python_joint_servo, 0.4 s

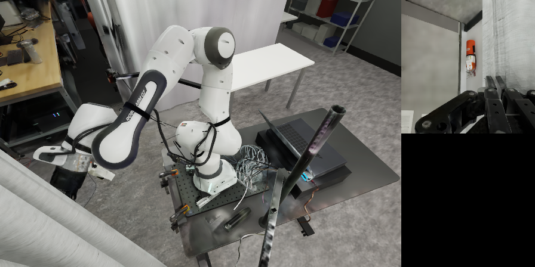R joints 56 -35 -37 -153 28 173 -56, 513 184 405, 57 56 -60, -69 72 1, 6. Camera 184 469 957, -21 -64 -74, -95 31 0
arm.servo_j([0.984, -0.605, -0.651, -2.666, 0.492, 3.026, -0.977])
arm.gripper.move(0.006)

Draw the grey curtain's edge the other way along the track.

arm.servo_j([1.039, -0.564, -0.574, -2.656, 0.523, 3.102, -0.906])
arm.gripper.move(0.000)
